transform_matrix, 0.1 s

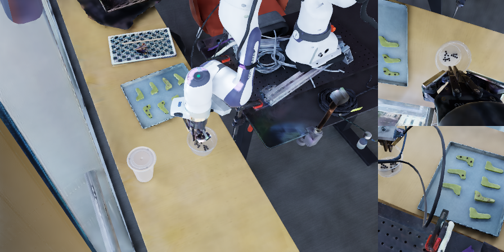R 534 168 73, -1 0 -100, -27 96 0, 10. Camera 849 869 1241, -22 -54 -82, -93 38 0
matrix: -0.962 -0.275 -0.006 0.534 -0.275 0.962 0.003 0.168 0.005 0.004 -1.000 0.073; gripper: 0.010

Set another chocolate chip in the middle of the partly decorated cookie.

matrix: -0.962 -0.274 -0.007 0.532 -0.274 0.962 0.003 0.168 0.006 0.005 -1.000 0.074; gripper: 0.011
